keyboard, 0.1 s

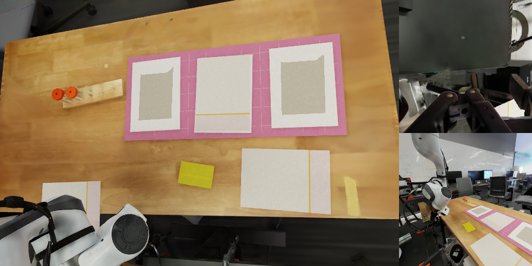R -474 687 -200, -66 69 -29, -72 -69 -3, 37. Camera 706, -26 95 16, 97 26 0

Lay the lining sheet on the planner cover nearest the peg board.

> f2 w1 x1
